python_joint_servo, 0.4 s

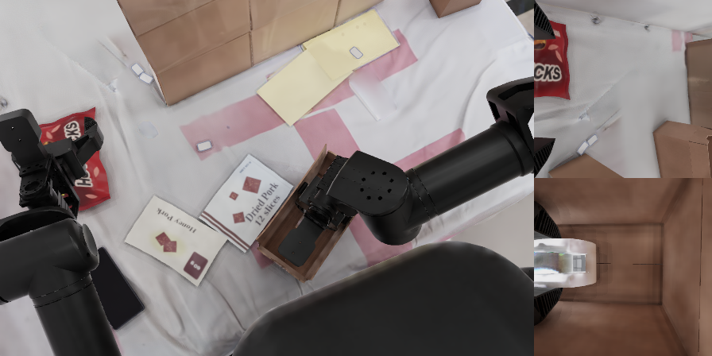R joints -45 -43 101 -120 31 57 61, 243 -127 53, 0 1 -100, 88 48 0, 44. L joints -9 11 -3 -103 7 53 -5, 578 237 174, 79 -11 -60, -14 -99 -1, 94. Camera 152 29 976, 21 -10 -97, -44 -90 0
right.servo_j([-0.782, -0.753, 1.769, -2.096, 0.539, 0.987, 1.058])
right.gripper.move(0.044)
left.servo_j([-0.163, 0.190, -0.054, -1.791, 0.123, 0.931, -0.087])
left.gripper.move(0.094)

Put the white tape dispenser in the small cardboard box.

right.servo_j([-0.786, -0.863, 1.705, -2.050, 0.489, 0.836, 1.023])
right.gripper.move(0.025)
